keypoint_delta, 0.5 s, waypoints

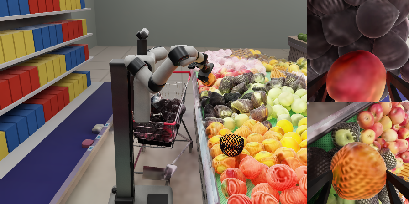R 338 478 1781, 22 71 67, 41 -69 60, 75. L -56 911 2195, -5 100 4, -59 1 -81, 79. Base. Camera 628, 0 34 94, 100 0 0

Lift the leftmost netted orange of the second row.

R498513515504492507483504499 L497522498505499508493500492 B500500500
